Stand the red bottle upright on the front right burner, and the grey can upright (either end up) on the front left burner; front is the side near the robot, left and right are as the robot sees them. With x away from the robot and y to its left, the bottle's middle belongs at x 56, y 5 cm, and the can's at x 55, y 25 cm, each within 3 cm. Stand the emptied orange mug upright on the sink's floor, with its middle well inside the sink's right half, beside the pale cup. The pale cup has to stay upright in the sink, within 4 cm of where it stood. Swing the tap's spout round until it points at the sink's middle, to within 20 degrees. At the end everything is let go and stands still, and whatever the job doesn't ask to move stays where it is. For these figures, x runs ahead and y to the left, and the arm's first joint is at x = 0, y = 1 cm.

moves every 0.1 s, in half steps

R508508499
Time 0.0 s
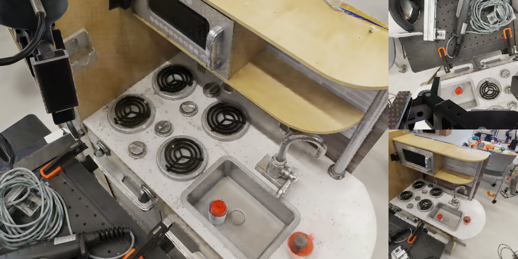C556 R457595326490598486451508587087e371520259

R516518498501500497500
R537540497503500497494
R556560495504500494494
R556558490502500495494
R563562486502498495500
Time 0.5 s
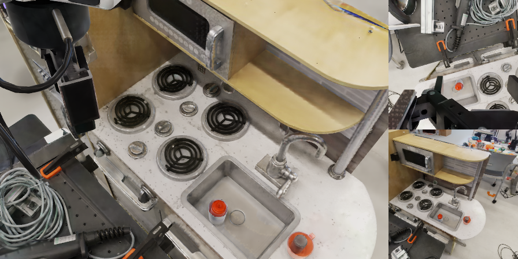C556 R462602327492599489452506588081e373518261

R569564486502498495500
R576568485504498492500
R561554486502498495500
R561556486501496496494
R564558488502496493494
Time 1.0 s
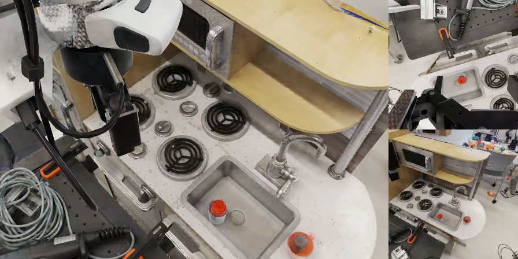C556 R473613326495600492453505588078e380516265

R574566486501496491495
R558554485500496494500
R560558485500496494500
R565560485502496493500
R574566486504496492500
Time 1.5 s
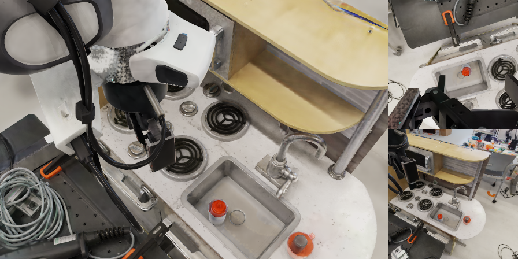C556 R483624326499600494453504588076e388514270

R558554485502496495500
R560558485501498496494
R563560486502498493494
R574566486501496491494
R561552486500496494500
